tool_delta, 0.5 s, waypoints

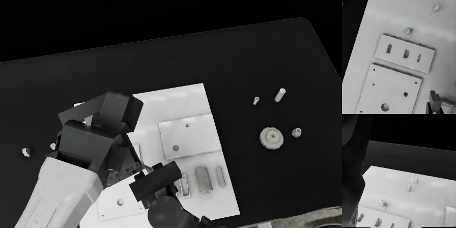R -63 679 197, -47 26 84, 87 1 49, 9. L -107 604 166, -16 94 30, 88 0 47, 43. Camera 763, 0 89 46, 100 0 0

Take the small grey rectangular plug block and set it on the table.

R496451488497509499491 L500500500500500500499
